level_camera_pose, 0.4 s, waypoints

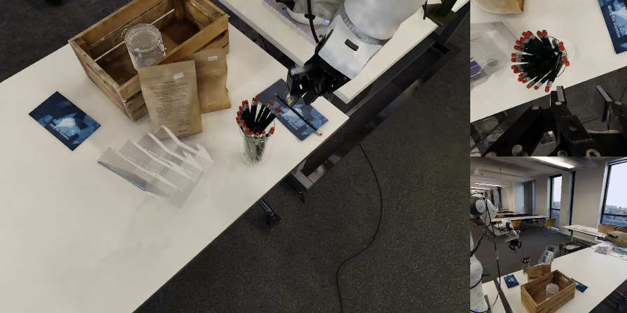R 130 582 424, -33 95 0, 91 31 28, 36. Camera 827, 0 89 46, 100 -1 0
R532646356467595500591531528036

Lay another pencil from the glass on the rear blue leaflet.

R524663358467595503590530530036
